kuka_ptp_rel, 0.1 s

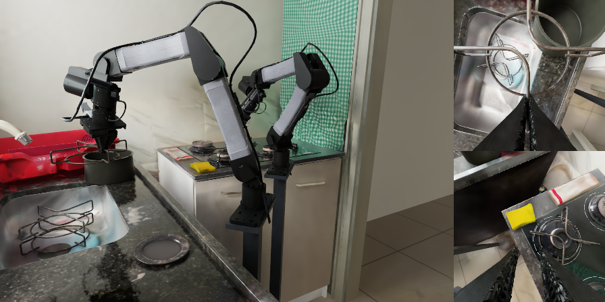R joints -36 56 43 -53 -30 -50, 223 -259 144, 58 19 -79, 33 -94 1, 34. L joints 12 111 98 -61 13 34, 430 255 149, 31 -16 -94, -41 -91 1, 5. Camera -186 922 348, 33 -91 -23, -94 -34 0

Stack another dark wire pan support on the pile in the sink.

R: PTP_REL {A1 -5.54, A2 3.74, A3 0.35, A4 1.92, A5 -0.85, A6 -3.08}
R: GRIP(33.9)
L: PTP_REL {A1 1.40, A2 3.39, A3 2.46, A4 1.42, A5 -0.43, A6 -1.67}
L: GRIP(0.0)
